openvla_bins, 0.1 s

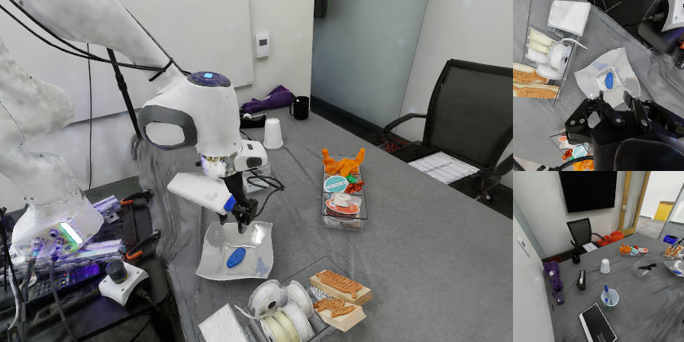R -56 125 646, 7 82 57, -83 -27 49, 49. Camera 608, -7 -82 -57

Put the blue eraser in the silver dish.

done
